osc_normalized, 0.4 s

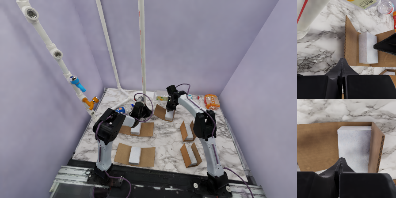R 496 -72 71, 42 7 -90, -20 -97 -17, 0. L 463 70 76, 81 -44 -39, -11 -76 64, 0. Camera -130 58 851, 68 4 -73, 7 -100 2

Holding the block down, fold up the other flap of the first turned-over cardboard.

[0.004, 0.002, 0.003, 0.000, 0.000, 0.000, 1.00, 0.006, 0.012, -0.036, -0.004, 0.015, 0.001, 1.00]
